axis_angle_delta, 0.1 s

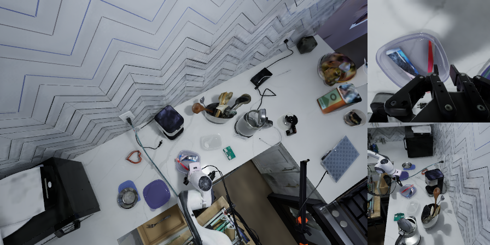R 440 -164 100, 26 6 -96, -28 96 -1, 27. Camera 426 -112 1348, 24 -18 -95, -60 -80 0

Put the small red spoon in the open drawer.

position: 0.9 -1.3 -0.9; rotation: 0.24 0.14 -0.96 2.5; gripper: 2.7
